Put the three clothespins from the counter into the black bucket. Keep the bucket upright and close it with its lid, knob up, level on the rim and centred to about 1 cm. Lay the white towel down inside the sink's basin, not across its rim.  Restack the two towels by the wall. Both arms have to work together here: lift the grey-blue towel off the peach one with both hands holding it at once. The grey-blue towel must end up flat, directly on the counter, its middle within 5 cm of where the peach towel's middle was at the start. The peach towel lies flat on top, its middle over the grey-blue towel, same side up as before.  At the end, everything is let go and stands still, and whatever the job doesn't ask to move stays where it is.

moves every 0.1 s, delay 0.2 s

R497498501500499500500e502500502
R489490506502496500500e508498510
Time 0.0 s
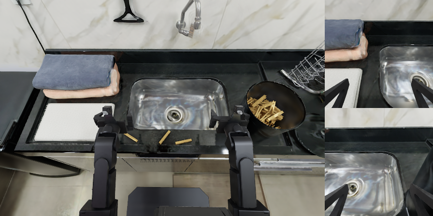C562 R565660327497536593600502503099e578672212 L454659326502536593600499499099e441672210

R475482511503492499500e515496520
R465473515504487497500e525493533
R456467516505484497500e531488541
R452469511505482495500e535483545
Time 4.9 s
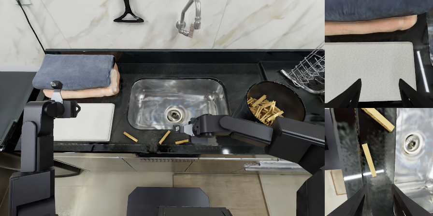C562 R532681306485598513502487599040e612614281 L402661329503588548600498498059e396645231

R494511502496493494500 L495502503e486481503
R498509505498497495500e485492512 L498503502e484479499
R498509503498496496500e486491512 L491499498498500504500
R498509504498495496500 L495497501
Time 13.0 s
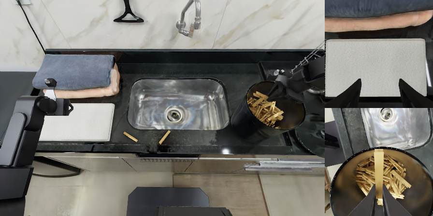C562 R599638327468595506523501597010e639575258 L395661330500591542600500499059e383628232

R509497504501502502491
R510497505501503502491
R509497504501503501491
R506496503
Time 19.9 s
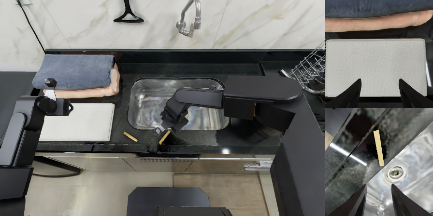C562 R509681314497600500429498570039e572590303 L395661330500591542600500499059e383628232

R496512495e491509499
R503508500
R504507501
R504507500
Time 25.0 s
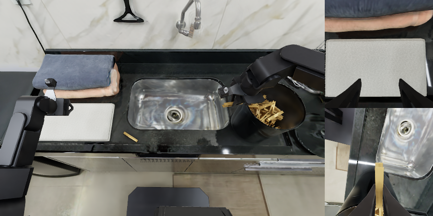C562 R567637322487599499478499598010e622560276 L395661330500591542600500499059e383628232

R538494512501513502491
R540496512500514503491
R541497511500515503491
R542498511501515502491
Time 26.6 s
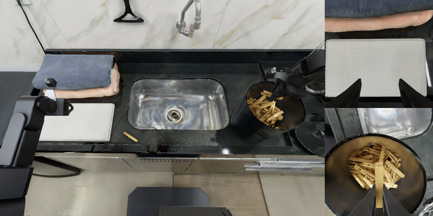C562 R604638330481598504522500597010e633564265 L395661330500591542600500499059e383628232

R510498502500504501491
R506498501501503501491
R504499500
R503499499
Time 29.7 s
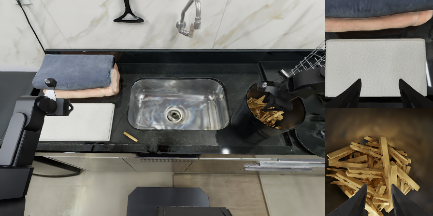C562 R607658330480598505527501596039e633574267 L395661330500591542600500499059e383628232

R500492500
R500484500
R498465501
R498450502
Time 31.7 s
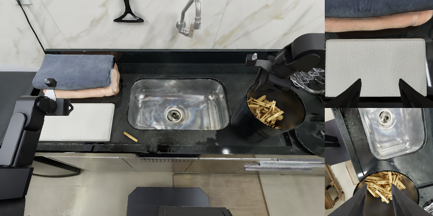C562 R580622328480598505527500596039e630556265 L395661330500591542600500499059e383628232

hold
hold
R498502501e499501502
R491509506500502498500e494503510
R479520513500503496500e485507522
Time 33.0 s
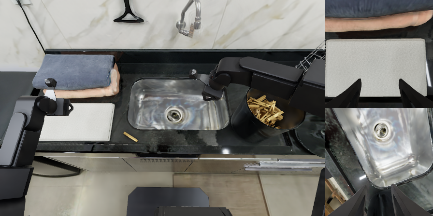C562 R541654339488599510538496592039e604575291 L395661330500591542600500499059e383628232

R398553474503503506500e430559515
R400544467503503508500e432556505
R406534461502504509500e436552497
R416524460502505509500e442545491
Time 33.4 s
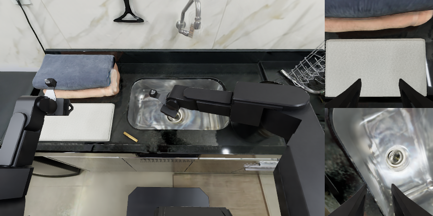C562 R502677331482597515544494590039e578598300 L395661330500591542600500499059e383628232

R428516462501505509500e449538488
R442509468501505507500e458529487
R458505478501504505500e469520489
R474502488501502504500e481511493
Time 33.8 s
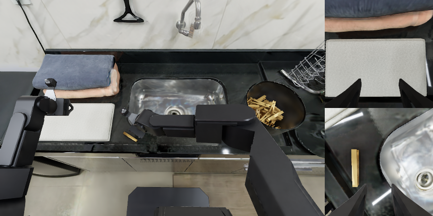C562 R470687315472594519552499586039e557615298 L395661330500591542600500499059e383628232

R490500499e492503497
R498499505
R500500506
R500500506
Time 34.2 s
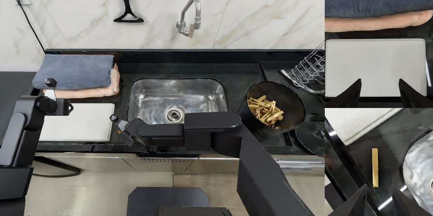C562 R461688309468593519554502584039e549620295 L395661330500591542600500499059e383628232

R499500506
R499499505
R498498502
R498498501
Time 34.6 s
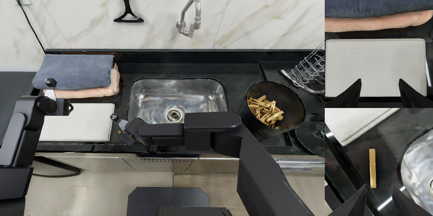C562 R461688310468593520554501584039e549620295 L395661330500591542600500499059e383628232

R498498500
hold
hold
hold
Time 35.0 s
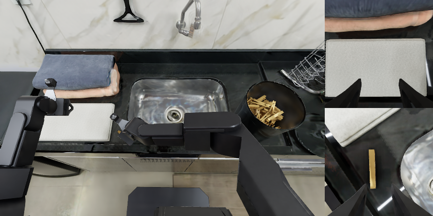C562 R461688310468593520554501584039e549620295 L395661330500591542600500499059e383628232

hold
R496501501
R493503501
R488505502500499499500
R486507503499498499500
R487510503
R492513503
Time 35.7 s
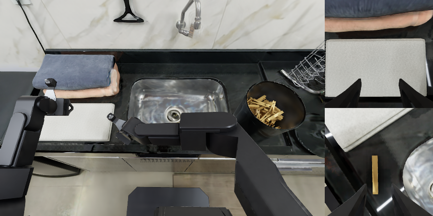C562 R457688311468592520553500585039e546620295 L395661330500591542600500499059e383628232

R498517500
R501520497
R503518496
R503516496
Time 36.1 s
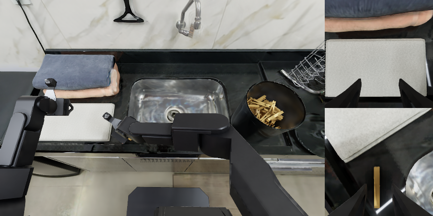C562 R453691313467592521552500585039e541621293 L395661330500591542600500499059e383628232

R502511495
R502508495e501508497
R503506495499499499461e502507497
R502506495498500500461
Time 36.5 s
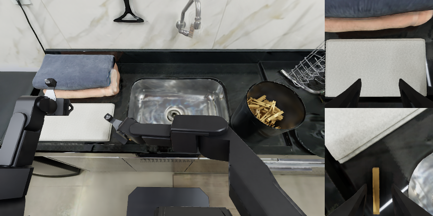C562 R453694313468592521553500585039e540622292 L395661330500591542600500499059e383628232

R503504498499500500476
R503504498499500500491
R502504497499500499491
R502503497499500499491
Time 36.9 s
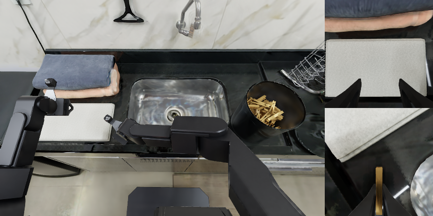C562 R453694312467592520552500585010e540623292 L395661330500591542600500499059e383628232

R502497498
R502490498
R510478501500501500491
R517467505501502501491
R529457511502503502491
R536452511502504502491
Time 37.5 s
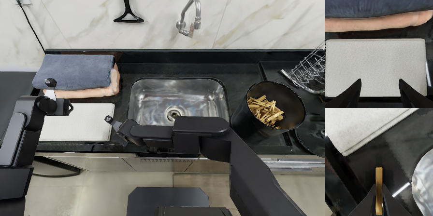C562 R455693310470594518553501585010e541623292 L395661330500591542600500499059e383628232

R541453508501504502491
R542455506501503502491
R542455507502503502491
R543454508502504502491
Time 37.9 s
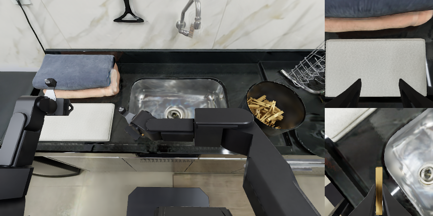C562 R472678314472594521561500580010e560617297 L395661330500591542600500499059e383628232

R543454508502504502491
R543454507502504502491
R544455508502505501491
R544455508502505501491
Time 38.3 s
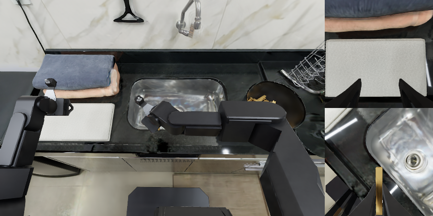C562 R491665316474594523567501575010e578610298 L395661330500591542600500499059e383628232

R544455508502505502491
R545455508503505502491
R546456508503505501491e543461487
R545456508503505501491e541458484
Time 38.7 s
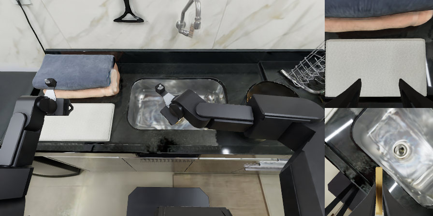C562 R509651318476594524573502568010e595601295 L395661330500591542600500499059e383628232

R542463510504504499491
R537476505501504500491
R532480505502504500491
R534481507503505500491e526478481
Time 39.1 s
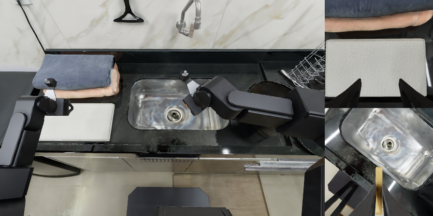C562 R527639321478594526578501562010e611589288 L395661330500591542600500499059e383628232

R536485507502506501491e526478479
R540490506502506499491
R525495502501503499491
R522496503501503499492
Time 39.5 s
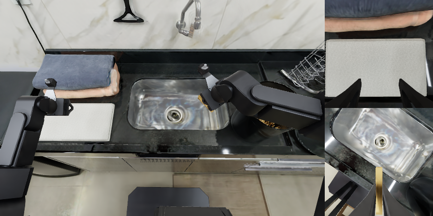C562 R539635323478594528582502557010e620584282 L395661330500591542600500499059e383628232

R527497504501504500491
R540497506501507500491
R529497504500505499491e515489483
R526497505500505500491e512489485
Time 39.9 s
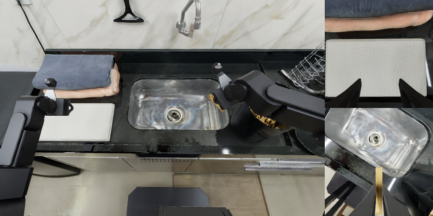C562 R551635324481594529585501552010e627583275 L395661330500591542600500499059e383628232

R530497507501505499491
R543496509501508499491
R531496508501506499491
R528496507501505500491
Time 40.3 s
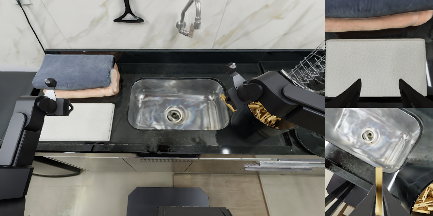C562 R562636325483594530588501547010e633581268 L395661330500591542600500499059e383628232

R531497507501505500491
R543497508501509500492
R532497507501507500491
R528497506500505500492
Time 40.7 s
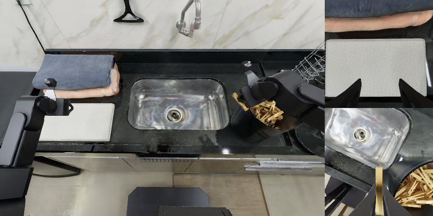C562 R574636327485594531591501542010e638580261 L395661330500591542600500499059e383628232

R531498506500505500491
R540498508501508500492
R532498506501507500492
R523498504500505500492
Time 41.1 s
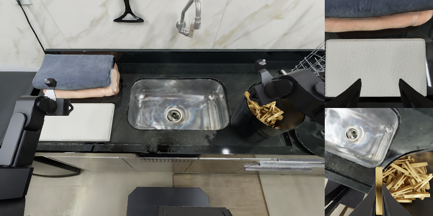C562 R586637328487594532593500536010e641579255 L395661330500591542600500499059e383628232

R519498504500504500492
R522498504500505500492
R519498503500504500492
R515498503501503501492
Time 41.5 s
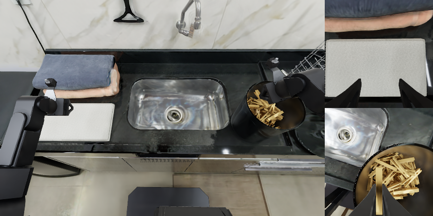C562 R594637330490594532595500531010e643578251 L395661330500591542600500499059e383628232

R512498502
R510498501
R509498502500503500492
R508498502
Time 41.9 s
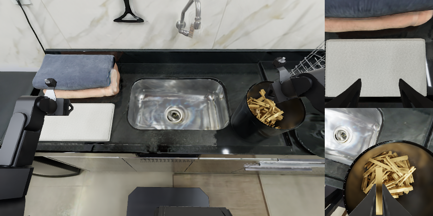C562 R599637330490594533596500529010e644578249 L395661330500591542600500499059e383628232

R510498502
R510498502500502500492
R509498501500503500492
R504498501
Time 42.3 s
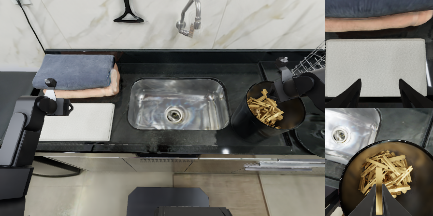C562 R601637331491594533596500528010e644578249 L395661330500591542600500499059e383628232

R503498500
R502497500
R502498500
R502498501
R501498501
